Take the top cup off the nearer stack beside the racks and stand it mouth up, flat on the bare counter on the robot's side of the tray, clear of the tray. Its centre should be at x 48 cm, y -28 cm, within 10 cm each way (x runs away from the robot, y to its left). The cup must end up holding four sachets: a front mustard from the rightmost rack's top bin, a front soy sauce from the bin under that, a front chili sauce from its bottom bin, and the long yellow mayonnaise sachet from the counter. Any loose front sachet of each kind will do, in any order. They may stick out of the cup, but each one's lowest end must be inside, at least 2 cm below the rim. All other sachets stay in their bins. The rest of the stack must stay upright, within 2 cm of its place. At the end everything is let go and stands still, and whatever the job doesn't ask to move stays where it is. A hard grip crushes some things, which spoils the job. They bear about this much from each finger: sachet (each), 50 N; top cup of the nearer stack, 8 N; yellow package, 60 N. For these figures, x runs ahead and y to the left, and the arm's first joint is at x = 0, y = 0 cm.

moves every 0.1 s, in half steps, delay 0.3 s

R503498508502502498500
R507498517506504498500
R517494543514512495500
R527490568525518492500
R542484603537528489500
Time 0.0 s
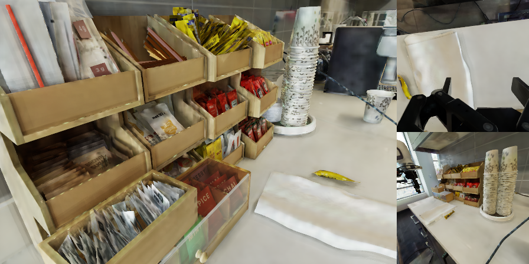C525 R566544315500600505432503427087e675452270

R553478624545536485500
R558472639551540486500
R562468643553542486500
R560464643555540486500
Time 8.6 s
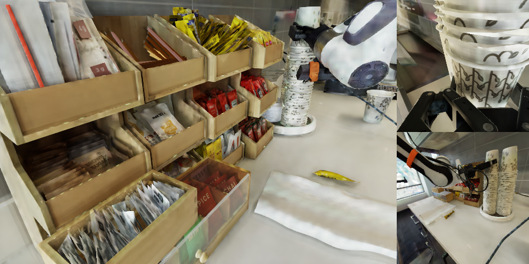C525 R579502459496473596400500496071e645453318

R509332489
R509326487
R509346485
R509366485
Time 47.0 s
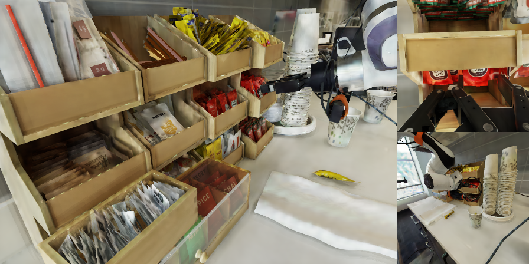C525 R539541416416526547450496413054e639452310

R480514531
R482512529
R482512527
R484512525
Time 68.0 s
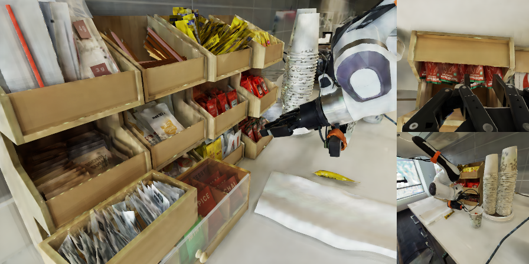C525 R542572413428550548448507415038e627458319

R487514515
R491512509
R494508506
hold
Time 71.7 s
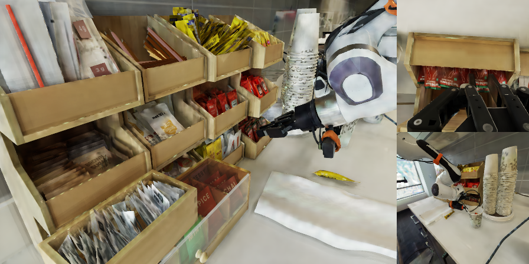C525 R540574415428550548448506415025e624460319

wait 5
R500480500500500502500
R502460500498500506500
R504442498501498512500
R506432496505498520500
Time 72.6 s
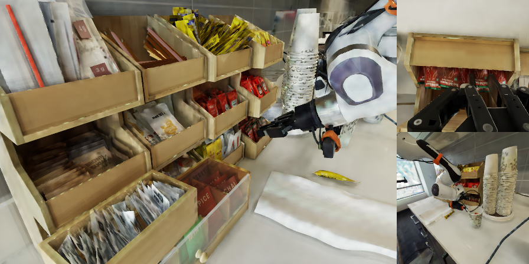C525 R540574415427550547448505415025e625459319

R513440493505498520500
R517454489503498520500
R521470488501500512500
R523480486500500506500
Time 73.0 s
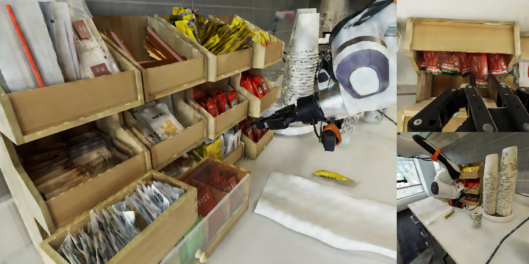C525 R540566415423543547449502414025e628457317

R529482482496500498500
R534478478495500492500
R554458480489500481500
R571438483484502473500
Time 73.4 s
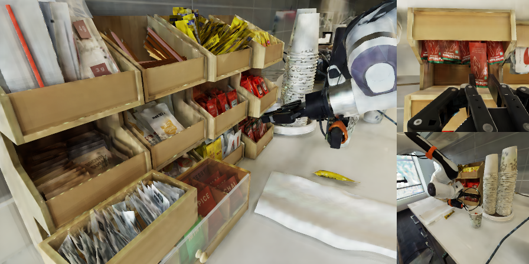C525 R543562413421540546450500414025e633454314

R580428498486508475500
R585426512489512483500
R587438520493516487500
R567466517495512492500
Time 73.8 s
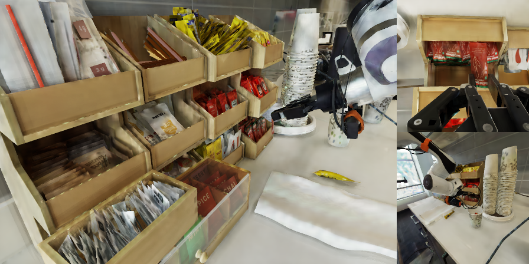C525 R552555412426552542450499413025e639452308

R569474521494514494500
R572476525493514491500
R584470532493516491500
R564474527494514494500
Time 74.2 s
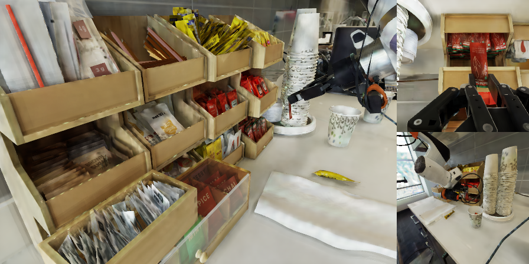C525 R562548414430556544446499416025e646449303

R568474527496516494500
R576480530495518492500
R588482535493520489500
R568486529494516494500
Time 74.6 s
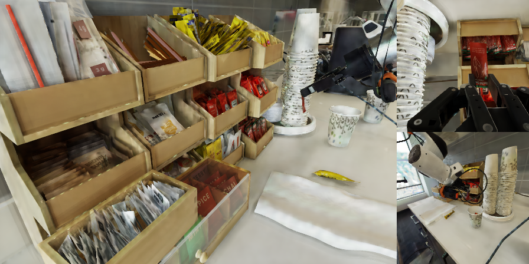C525 R571544418434560546442499419025e649448301

R572492529494516494500
R578498532494518494500
R586502536493520491500
R570500531494516494500
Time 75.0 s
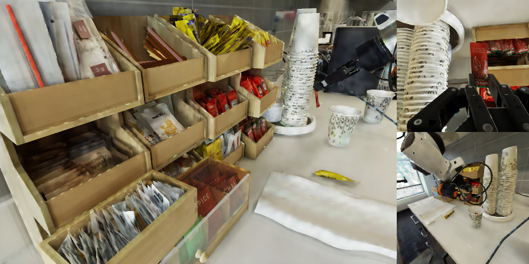C525 R582542422441565548436499424025e653448298

R562500529496514494500
R552500526496514494500
R548500524496512496500
R542500523498512496500
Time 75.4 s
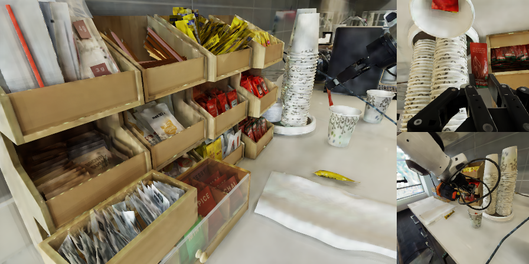C525 R593543426447569550431499428025e654448298

R537498521498510496500
R531498518498508498500
R527498518500508498500
R525498518500508498500
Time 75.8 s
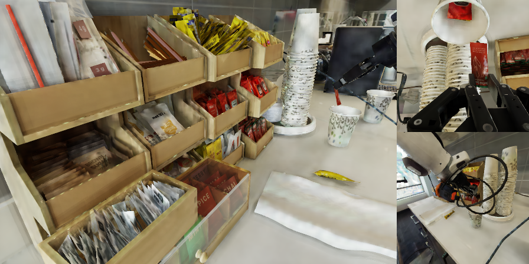C525 R598544428450571551428499431025e654448298

R525498518500508498500
R527498518500508498500
R521498516500506498500
R515498513
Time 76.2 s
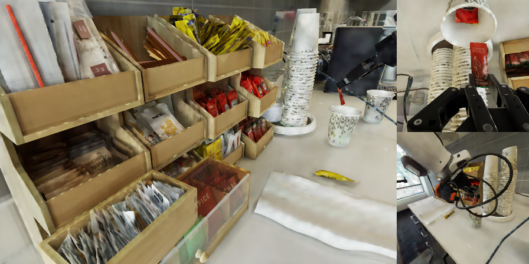C525 R601544429452572551426499432025e654448298

R511498513
R507498511
R507498511
R505498510
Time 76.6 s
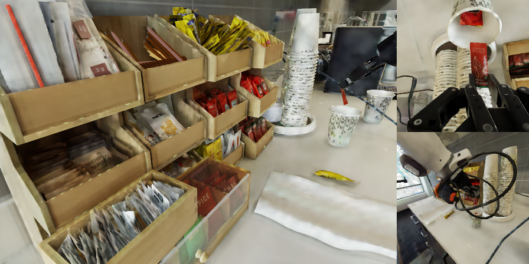C525 R602544430453572551426499433025e655448298

R503498510
R499496508
R497498508
R496498506
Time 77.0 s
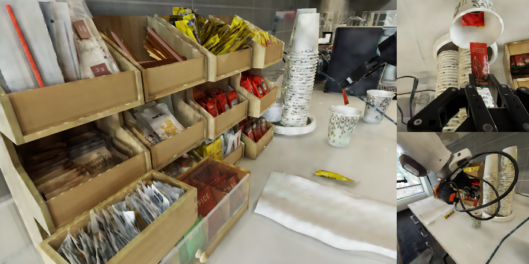C525 R604544430454572552425499434025e655448298

R496498506
R496498506
R498500504
R500502504
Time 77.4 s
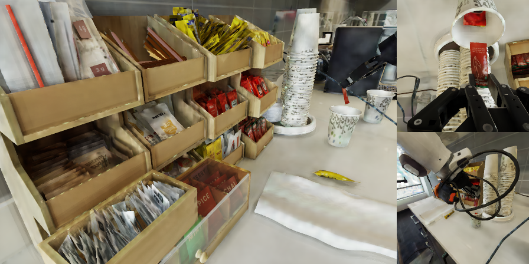C525 R603543430454572552425500434025e655448298

R500504502
R500504502
R500504502
hold
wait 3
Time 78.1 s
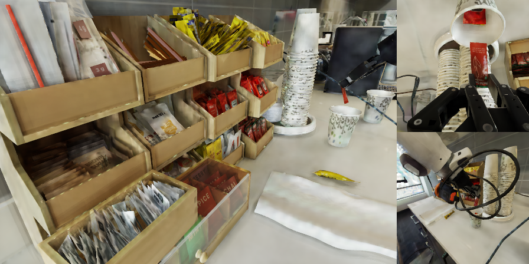C525 R603543431454572552425500434025e655448298

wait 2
R502528498
R504558496
R504556496
R506566496
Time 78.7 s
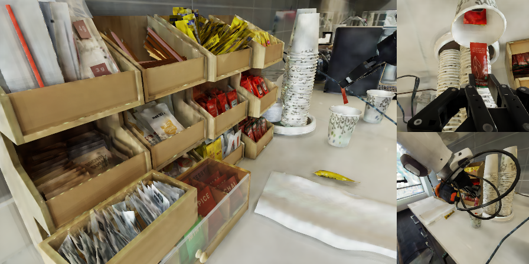C525 R603544431454572552424499435025e654448299

R506560498
R506554498
R504542502
R504534502
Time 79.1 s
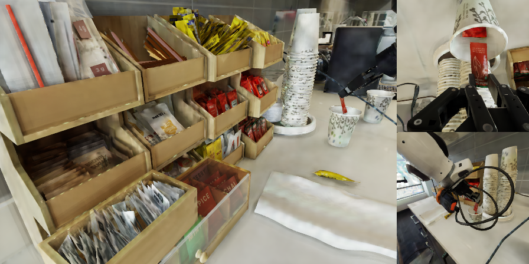C525 R604553430454572552424498435025e652449303

R502528504
R500524502
R500520502
R500516502
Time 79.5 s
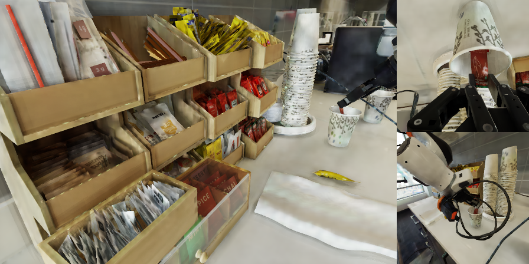C525 R605560429455573552424499435025e649450307

R500514502
R500514502
R500514500
R498510500
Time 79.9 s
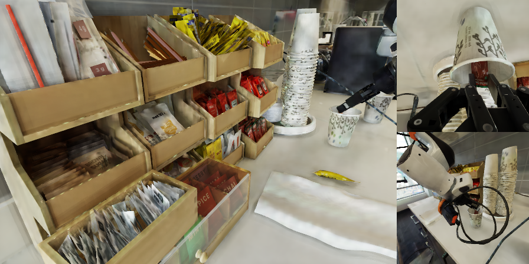C525 R605563429455573552424499435025e648450308

R498506502
R496502502504496500508
R496498502504496502508
R496498502504496502507
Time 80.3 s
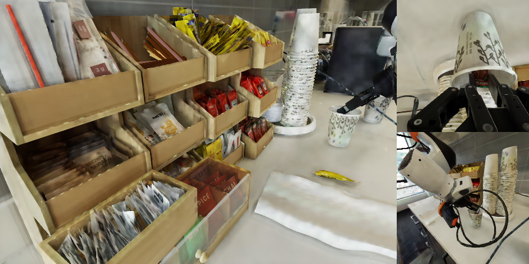C525 R605565429456573552424499435025e647450309

R496496500
R496498500
hold
hold
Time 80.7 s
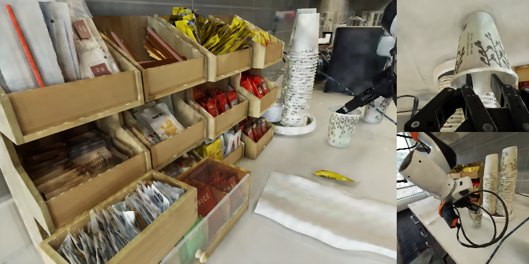C525 R605565429455573552424500435033e647451310

hold
hold
hold
hold
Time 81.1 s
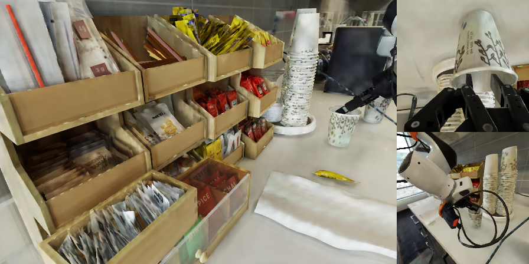C525 R605565429454572552425500434033e647451310

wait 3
R504470496
R507442492
R507410484498500498500
R506384470496500498500
R490406443489498489500
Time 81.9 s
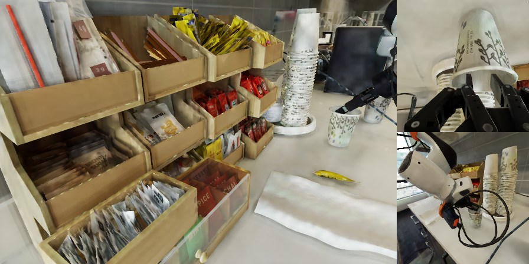C525 R605564430454572552425500433033e648450308

R487438431487498487500
R467470407480492478500
R474492418481494481500
R465500409476490472500
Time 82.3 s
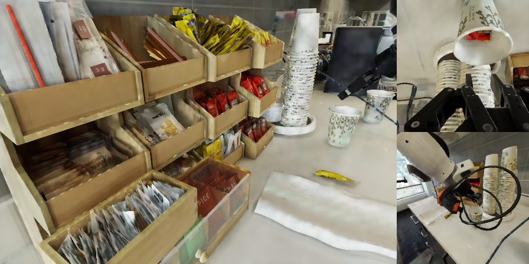C525 R602549427456576548428502431033e653448300

R457504401470488466500
R446508388467486457500
R438508385465484453500
R438522391468484451500
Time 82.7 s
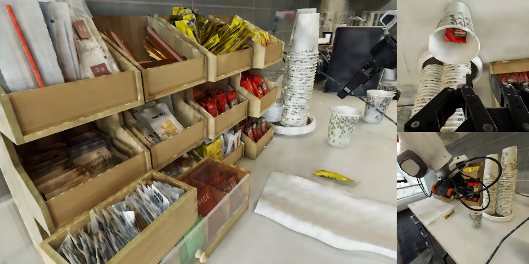C525 R596549417462585536434502425033e654448294

R439536397470486452500
R445560410473488456500
R446580422475490458500
R451588436479492462500
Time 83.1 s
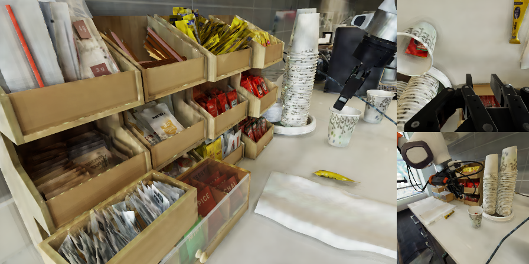C525 R584552398479596516444501417033e651448292

R454586448482492467500
R461572461486496473500
R466558469490498477500
R477540482493500481500
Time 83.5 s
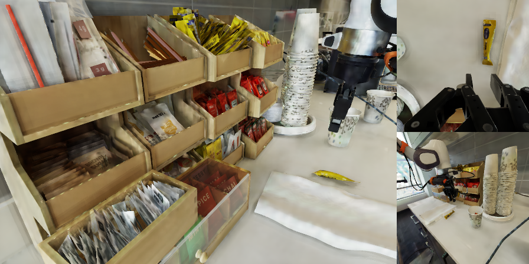C525 R576564385495600502451499413033e646448297

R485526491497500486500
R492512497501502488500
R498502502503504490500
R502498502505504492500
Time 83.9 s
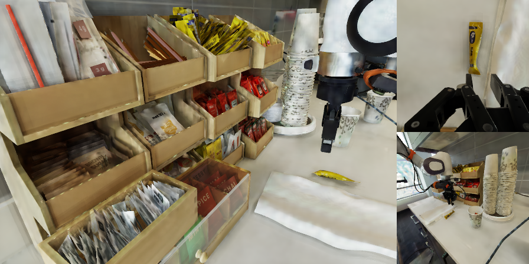C525 R572572380502600495455497411033e641450304

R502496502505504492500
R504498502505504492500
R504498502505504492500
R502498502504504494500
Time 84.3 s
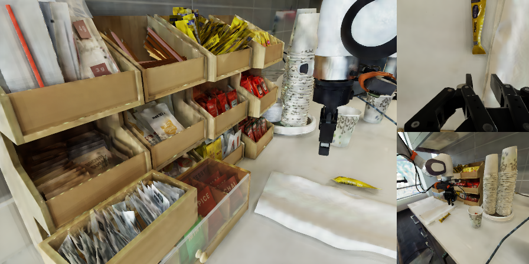C525 R571572380503600495455496411033e640450306

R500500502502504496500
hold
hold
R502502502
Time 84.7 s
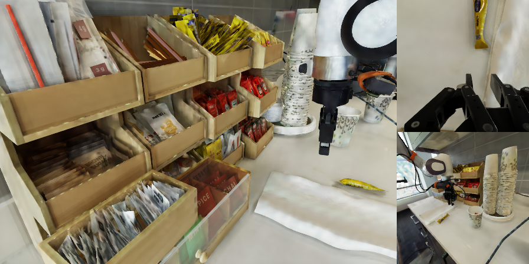C525 R571572380506600497454499411033e640450306

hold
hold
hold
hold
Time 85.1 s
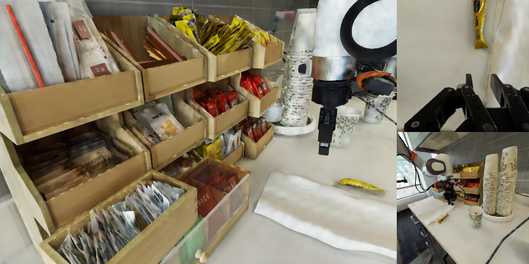C525 R571572380506600497453500412033e640451306

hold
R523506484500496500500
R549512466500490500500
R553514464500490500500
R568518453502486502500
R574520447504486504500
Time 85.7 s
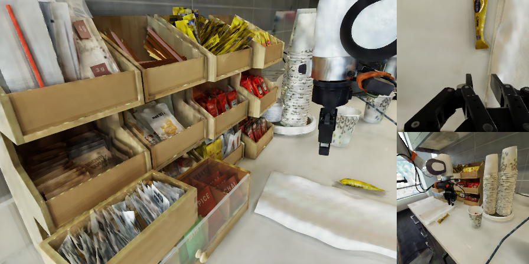C525 R573573380507600496453499412033e640450305

R564514455506488506500
R549528464504490506500
R534536476503492508500
R523544484503494508500
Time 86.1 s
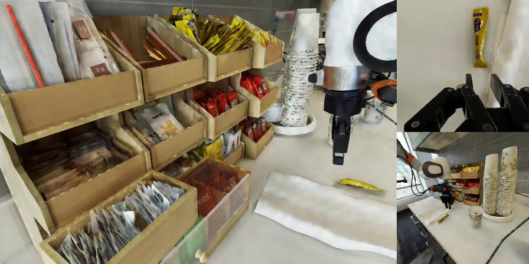C525 R581577374510599495458500409033e642449302

R519536489504496506500
R515534493502496506500
R510532499502496506500
R508532501502496506500
